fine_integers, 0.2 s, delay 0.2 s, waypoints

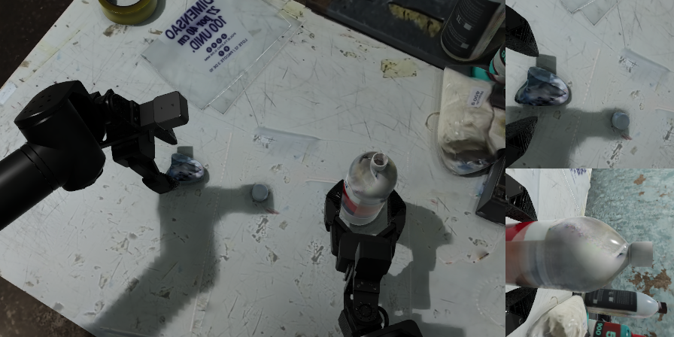R 590 1 87, 93 30 -21, 31 -95 1, 77. L 491 331 36, 22 -36 -91, -84 -54 1, 78. Camera 169 13 1113, 33 16 -93, 44 -90 0
59018,121,8741,-22755,-3669,-18410,7697,49145,33096,3648,25174,-13802,5555,7814

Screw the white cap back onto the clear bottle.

58975,36,8731,-22774,-3681,-18392,3632,49019,29276,7470,25287,-11896,8221,8260
